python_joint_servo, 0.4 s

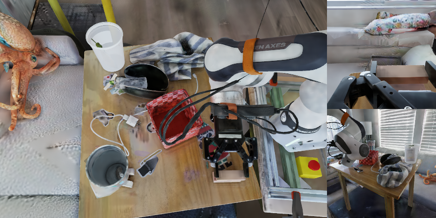R joints -63 -33 62 -164 89 74 30, 293 243 61, -7 96 -26, 100 8 0, 74. Camera 461 357 649, 3 -45 -89, -100 -7 0
arm.servo_j([-1.095, -0.582, 1.084, -2.854, 1.559, 1.297, 0.517])
arm.gripper.move(0.074)

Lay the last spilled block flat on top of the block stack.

arm.servo_j([-1.129, -0.561, 1.126, -2.851, 1.555, 1.320, 0.494])
arm.gripper.move(0.034)
